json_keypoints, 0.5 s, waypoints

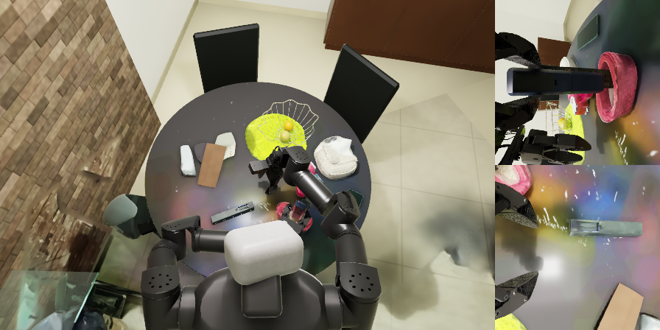R 522 -48 69, -10 29 -95, 94 33 0, 75. L 367 -185 202, 75 -44 -49, 51 86 1, 47. Camera -19 25 1364, 45 0 -89, -1 -100 0
{"right": {"points": [534.7, -82.6, 183.5, 477.5, -63.4, 69.5, 567.1, -31.7, 69.5]}, "left": {"points": [276.9, -132.0, 261.6, 384.0, -155.7, 202.6, 349.7, -213.6, 201.9]}}

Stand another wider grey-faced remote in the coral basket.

{"right": {"points": [534.7, -82.6, 183.5, 477.7, -63.2, 69.5, 566.9, -31.7, 69.5]}, "left": {"points": [276.9, -131.9, 244.3, 372.9, -174.3, 184.8, 360.8, -194.7, 184.6]}}
